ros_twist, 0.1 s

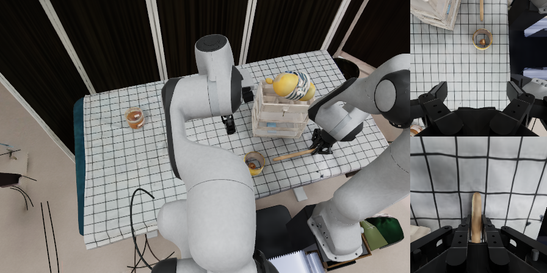R 296 -291 26, -2 24 -97, -100 -7 1, 14. L 288 130 371, 1 -18 -98, -100 -6 0, 85. Camera -188 284 1106, 50 -9 -86, -17 -99 0

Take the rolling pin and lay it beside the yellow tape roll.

right_twist: {linear: {x: 0.000, y: 0.000, z: 0.000}, angular: {x: 0.00, y: 0.00, z: 0.00}}
right_gripper: {position: 0.045}
left_twist: {linear: {x: 0.000, y: 0.000, z: 0.000}, angular: {x: 0.00, y: 0.00, z: 0.00}}
left_gripper: {position: 0.085}
